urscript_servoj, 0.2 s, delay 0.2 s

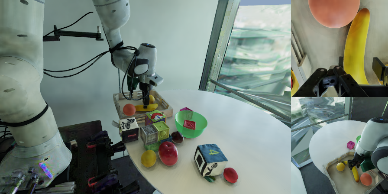R joints 4 17 20 -140 4 161 34, 462 228 54, 4 15 -99, 24 96 15, 53. Camera 189 -449 493, 33 82 -47, 93 -36 4
servoj([0.0739, 0.3030, 0.3432, -2.4366, 0.0672, 2.8077, 0.5930])
rq_move(101)

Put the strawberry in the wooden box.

servoj([-0.1041, 0.0818, 0.3290, -2.4180, 0.1948, 2.5128, 0.3653])
rq_move(56)
